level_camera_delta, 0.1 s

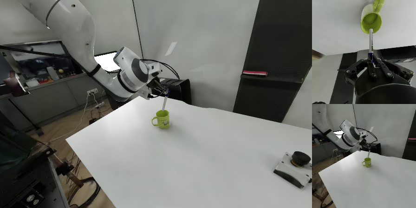R 23 290 625, 51 76 39, -61 0 79, 15. Camera 508, -7 49 87, 99 14 0

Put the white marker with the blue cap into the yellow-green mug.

R500504499500500500485
